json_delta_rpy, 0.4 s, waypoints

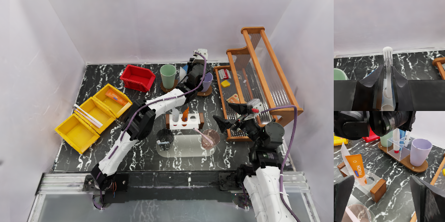R 245 -214 227, 80 60 5, 60 -80 -1, 90. L 544 -111 204, 100 -3 0, -3 -100 -7, 7. Camera -123 11 849, 51 2 -86, 0 -100 -2

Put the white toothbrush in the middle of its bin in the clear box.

{"right": {"position": {"x": 0.8, "y": 0.2, "z": 0.1}, "rotation": {"roll": -0.2, "pitch": -0.1, "yaw": 0.0}}, "left": {"position": {"x": -0.2, "y": -3.4, "z": -25.2}, "rotation": {"roll": 1.4, "pitch": 1.6, "yaw": -0.1}, "grip": 0.00}}
